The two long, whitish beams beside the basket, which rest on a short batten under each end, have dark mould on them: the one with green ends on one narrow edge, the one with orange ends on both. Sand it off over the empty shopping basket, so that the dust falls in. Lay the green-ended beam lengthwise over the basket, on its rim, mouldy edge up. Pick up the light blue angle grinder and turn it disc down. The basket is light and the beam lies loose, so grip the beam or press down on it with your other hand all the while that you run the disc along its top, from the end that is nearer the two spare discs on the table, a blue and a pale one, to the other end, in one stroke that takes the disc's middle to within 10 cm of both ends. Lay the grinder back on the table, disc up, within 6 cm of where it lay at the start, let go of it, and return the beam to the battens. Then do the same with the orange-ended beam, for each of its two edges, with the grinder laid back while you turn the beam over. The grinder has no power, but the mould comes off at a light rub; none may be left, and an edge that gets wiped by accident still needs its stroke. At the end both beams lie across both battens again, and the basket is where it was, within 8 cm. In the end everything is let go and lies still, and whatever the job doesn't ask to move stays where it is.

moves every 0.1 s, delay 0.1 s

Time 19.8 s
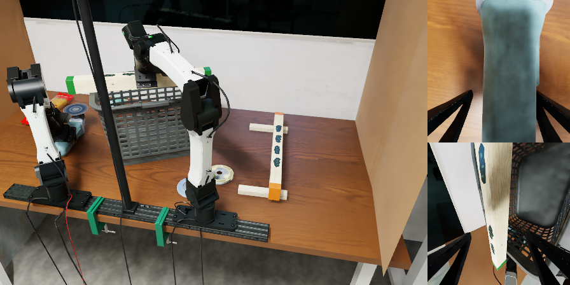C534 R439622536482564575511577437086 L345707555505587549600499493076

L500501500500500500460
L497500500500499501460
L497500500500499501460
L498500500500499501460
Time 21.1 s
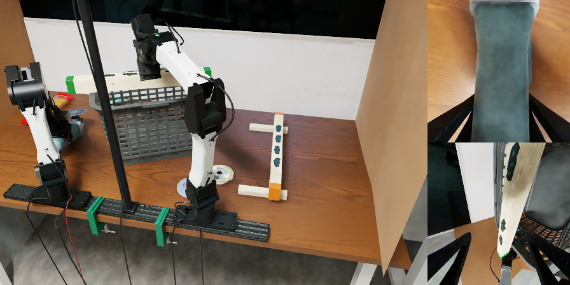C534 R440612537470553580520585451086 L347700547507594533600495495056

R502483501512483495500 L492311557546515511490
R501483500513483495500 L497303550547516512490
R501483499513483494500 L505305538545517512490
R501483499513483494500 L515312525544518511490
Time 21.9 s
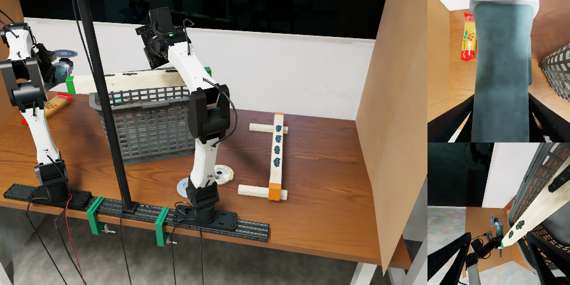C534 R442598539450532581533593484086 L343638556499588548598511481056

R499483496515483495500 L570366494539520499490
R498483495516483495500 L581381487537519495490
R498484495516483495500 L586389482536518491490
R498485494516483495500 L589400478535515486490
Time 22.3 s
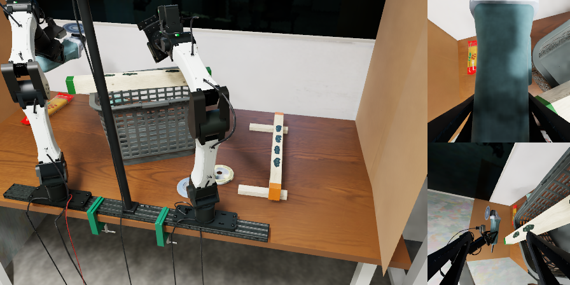C534 R442591539440521578536593503086 L358617556504582557593517468056

R499485494516483495500 L590409474533513482490
R499486494516484495500 L588417470530511478490
R499487494515484495500 L585417463530510476490
R498489495514485495500 L580418461530508473490
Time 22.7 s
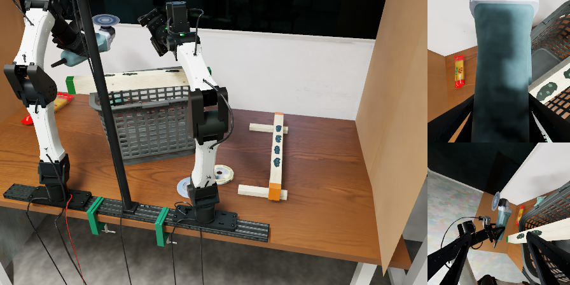C534 R442584538431510572537590523086 L386612556517579558589513456056

R499491496514486495500 L574420457529506471490
R498492497512487496500 L564422453526504470490
R499495499510489496500 L554421454525502470490
R499499501507492497500 L540419461525500470490
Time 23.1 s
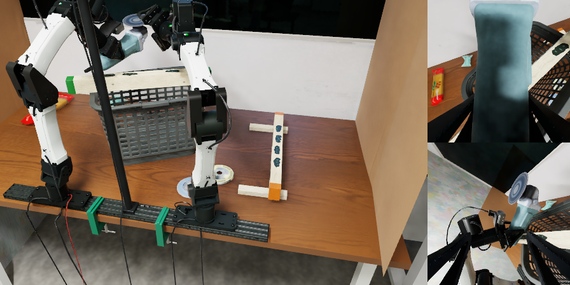C534 R443580537424503564535586538086 L416614552532575558585505447056

R499500501505494497500 L528416466526498470490
R500500501504496498500 L504411472526495473490
R501501503503497498500 L485406476525494475490
R502501503503498499500 L474401480526493477490
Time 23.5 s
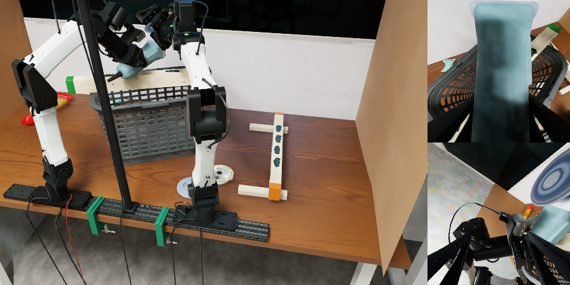C534 R442580536421502561534584542086 L433619547539573556583498444056

R502501504503499499500 L472400481527494477490
R501502503 L474399480528495478490
R501503503 L476400479528497478490
R501503502 L476403478527498479490
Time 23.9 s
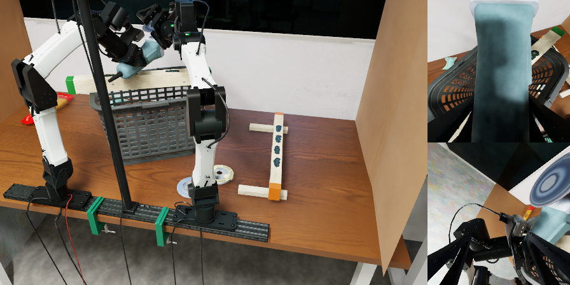C534 R442579536420501560534583545086 L432617547538572559585498448056

R500502501 L478411478524499481490
L480425479519499484490
L484442483515500488490
R500502500 L490461488510500492490
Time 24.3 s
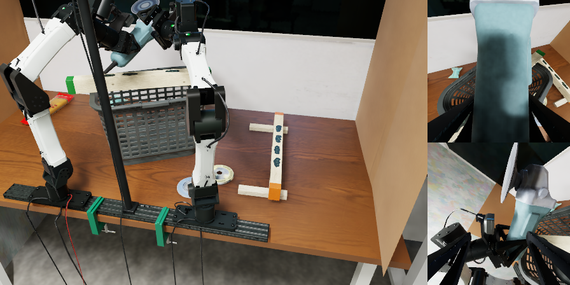C534 R442579537420501560535582545086 L429601545545557569586495449056

R500502500 L495481494505501496490
L501498500
L506510504498501502490
L508513506497501503490
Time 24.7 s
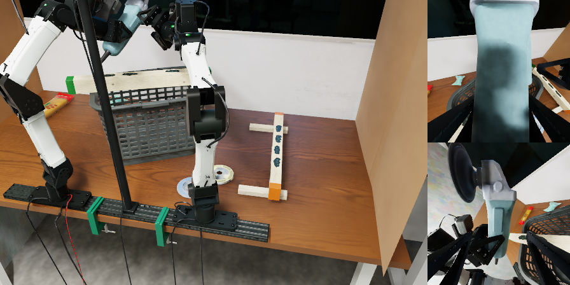C534 R442580537420501560535582545086 L425590541548546575586494449056

L508513505497501503490
L508513505497501503490
L508512505497501503490
L507511504497501502490
L504508503
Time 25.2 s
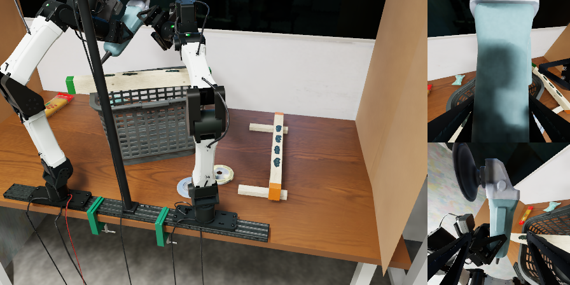C534 R442580537420502560535583544086 L426592542547547574586494449056

L501504500
L500502498
L500501498
L500501498
L500500498
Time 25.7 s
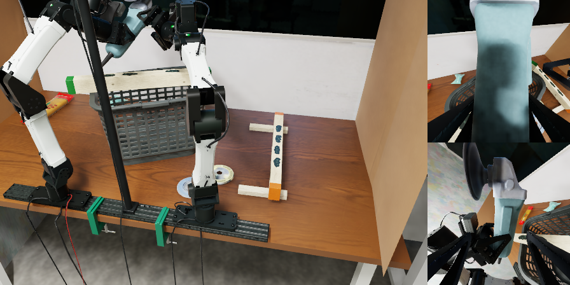C534 R442580537420502560535583544086 L427594543547549574586494449056

L499499498
L499499498
L499499498
L499499498
L498497498
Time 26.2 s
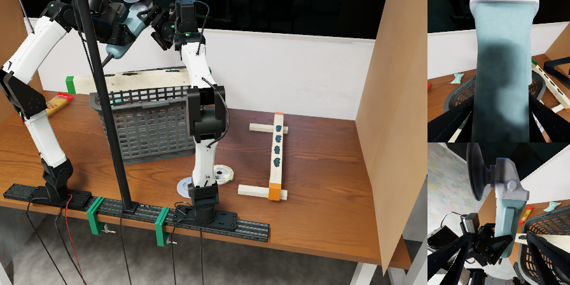C534 R442580537420502560535583544086 L427594543547550573586494449056

L498497498
L498496498
L499497498
L499497498
R498502504499500501500 L498497498
R496504507498500502500 L498497498
R489509515496501504500 L499497498
R483514524493502505500 L499497498
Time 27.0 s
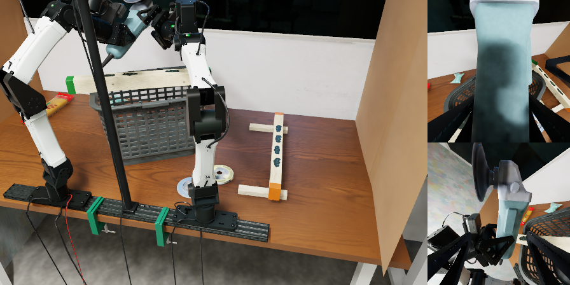C534 R442579537420499560534582546086 L427595543547550573586494449056

R475520532491502506500 L499497498
R473523539489503506500 L499497499
R472520538490503504500 L499498500
R471514536492503503500
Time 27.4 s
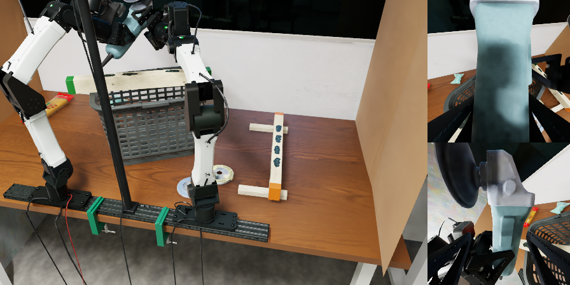C534 R435583544420498560529586542086 L427594543547549573586494449056

R476501527497503503500
R482492518501503502500
R490489511502503502500
R494490507
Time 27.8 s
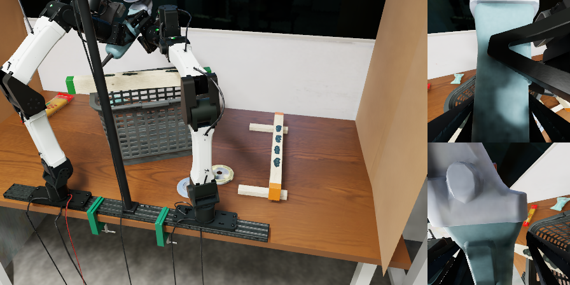C534 R428587552421500561528589537086 L427594543547549573586494449056

R496494506
R496495506
R495495505
R495496505
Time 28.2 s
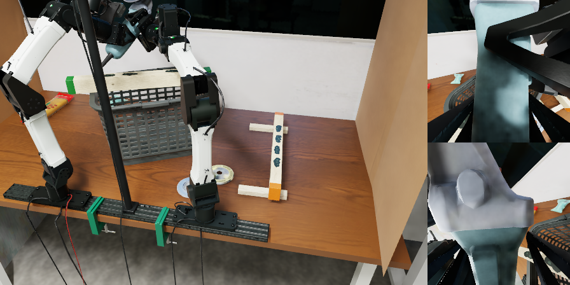C534 R428586552421499562528588537086 L427594543547549573586494449056

R496497504
R498499503
R499499501500500500460
R500499500500500500460
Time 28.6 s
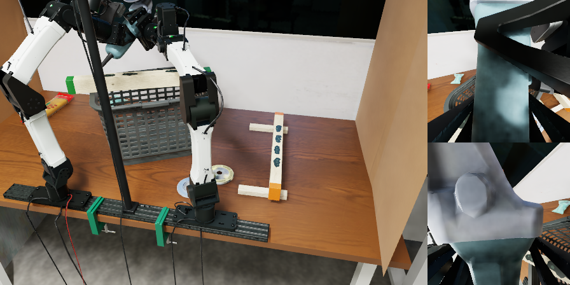C534 R427585553422499562528588537076 L427594543547549573586494449056

R500500500500500500460
R501502501499500500460
R501502501499500500460
R501502501499500500460
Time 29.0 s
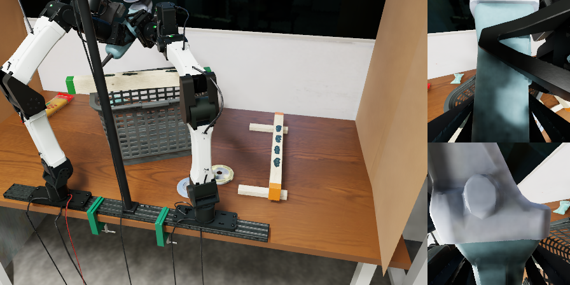C534 R427584553422498562528588538061 L427594543547549573586494449056

R504488499502500501490 L500510499498500502490
R507475496505500502490 L500521498495501504490
R510464490509500503490 L501531500492501506490
R511454484511500505490 L503541500489501509490
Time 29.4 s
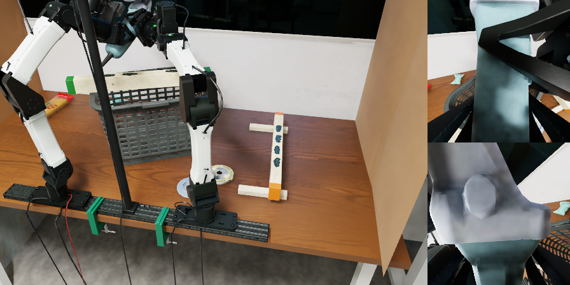C534 R426583553421498561529587539061 L427593543547548574586493449056

R513447478513500507490 L505549500486502511504
R515436473516501508490 L506555502484502513500
R516433470517501509490 L507556502483503513514
R516430466518501509490 L508558503483503514514
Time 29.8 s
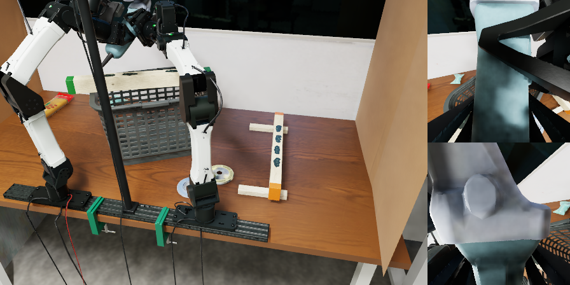C534 R426584553421499561529588539061 L427592543547546575586493450059

R516429465519501509490 L506556501482503514525
R517421460524501508490 L510561505481503516517
R517417456526500508490 L511557505481503515512
R516416454526500508490 L510555504482502515500
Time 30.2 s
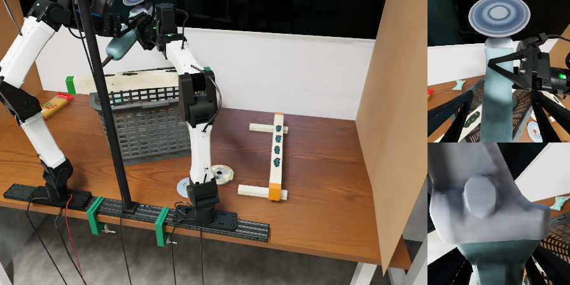C534 R426588556422503562529590532061 L423583539550536579586492450086

R516416453526500508490 L508551500482502515500
R517415453527500508490 L506551499482502515500
R517414453527500508490 L496551503481498508500
R516413452527499508490 L488553507479495502500
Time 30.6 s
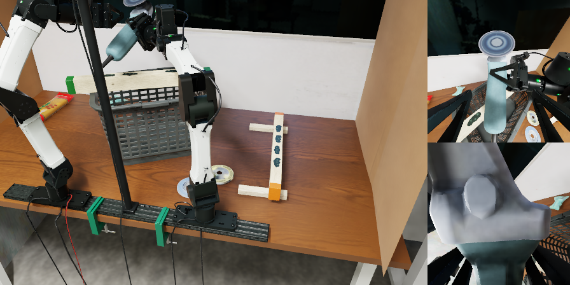C534 R426589557422504563529591531061 L419572532553525581585490448089

R516411452528499509490 L479564518475491493500
R516413452527499508490 L478578530470489487500
R516418452524499507490 L480599543464490481500
R516427454520499506490 L481612554459492476500
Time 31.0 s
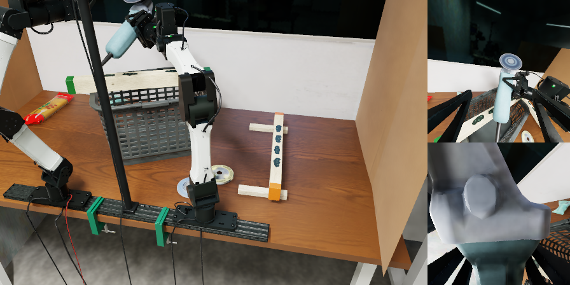C534 R427585556422498563528589537061 L400561525545501590586472457089

R521435457523501500490 L478625559457494471500
R525448462524503493490 L475633563456496465500
R531467470524506483490 L469643564456499460500
R534488482523509476490 L462647563457501456500
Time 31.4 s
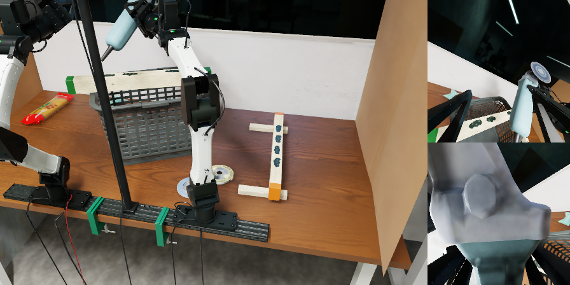C534 R430572547422489561530580552061 L385569528530487595576443468089

R538507497522512471490 L458653559457504452500
R538520508521514467490 L455656555458507449500
R539528514519514464490 L455658549459510447500
R539529515520514463490 L456659543461511445500
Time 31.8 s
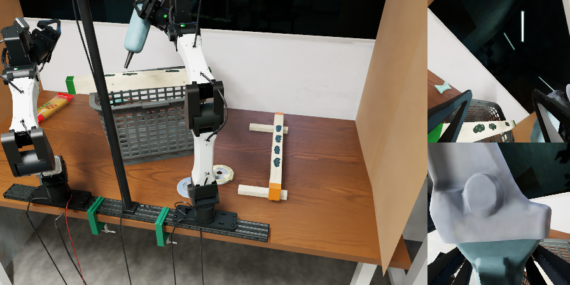C534 R441570542425495566554554565061 L369587535521479596554421471089

R541525512522513462490 L466659537461514447500
R542519508524512461490 L475658532461515448500
R544518505523511460490 L483636528462513457500
R545519506523511459490 L487617525463510464500
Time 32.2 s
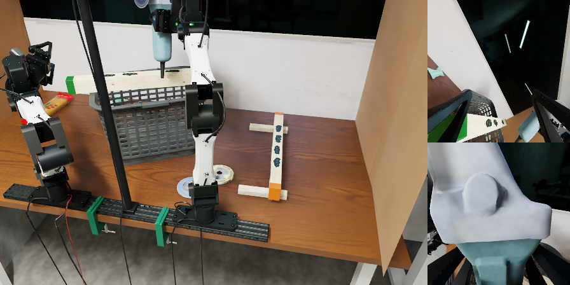C534 R454577545435507576576513564061 L361608539524478594527408471089

R545520510522510458490 L490597521467507472500
R545524514520510458490 L489591520469505476500
R545530520517510459490 L488591520470503478500
R544534525516509459490 L487591520470503479500
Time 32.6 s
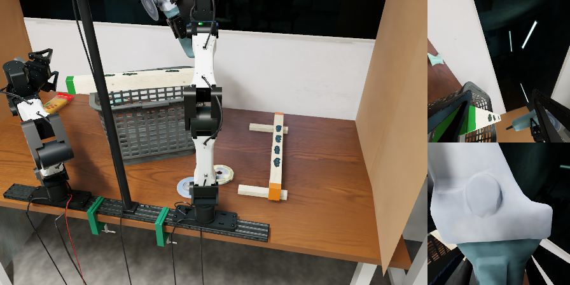C534 R468578547447508585576461551061 L361613541527481594516404476089

R544538531515509460490 L488582518473502481500
R543543536513508460490 L491567514478501485500
R543549541510508461490 L494549509484501489500
R543553546509508462490 L498529504491500494500
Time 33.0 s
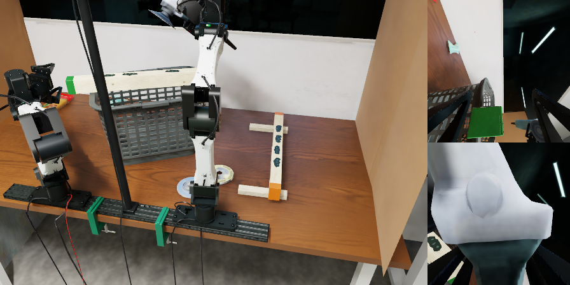C534 R480576551459502591553419526061 L358630545528495596502400495089

R541557550507508465490 L499515502495500497500
R540564553503508468490 L499509501497500498500
R537568551499507473490 L499505501
R534566548497506477490 L500503500
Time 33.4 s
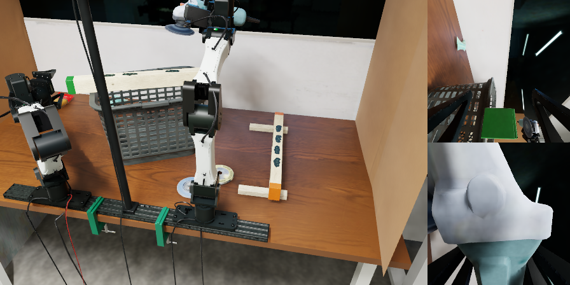C534 R491576558466493594516401499061 L358635546528500596498400500089

R526560538493505487490
R517553528490503495490
R511546521489501502490
R510541518489501505490
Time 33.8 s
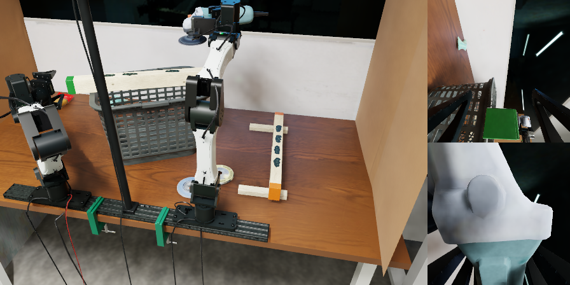C534 R496582564469495595496400493061 L358635546528500596498400501089

R509541518489501506490
R509541518489501506490
R509539517489501506490
R508531514491501506490
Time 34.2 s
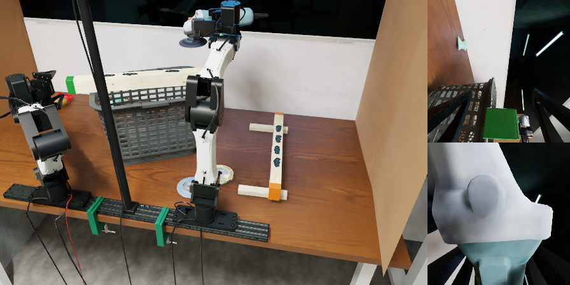C534 R497586566469497595496400496061 L358635546528500596498400501089

R506519508494501504490
R502505501498501503490
R499492495
R497487494
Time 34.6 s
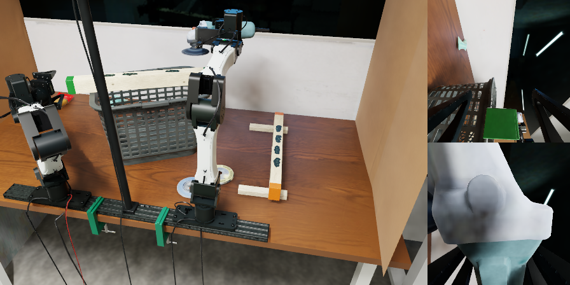C534 R499596570471505596501400506061 L358635546528500596498400501089

R497487494503499499490
R497488494503499499490
R497488494503499499490
R497488494503499499490
R497488494503499499490
R497488494503499499490
R497488494503499499490
R497489494503499499490 L503500499500501500500
R497489494503499499490 L506500498500503500500
R498489495503499499490 L515500496500507500500
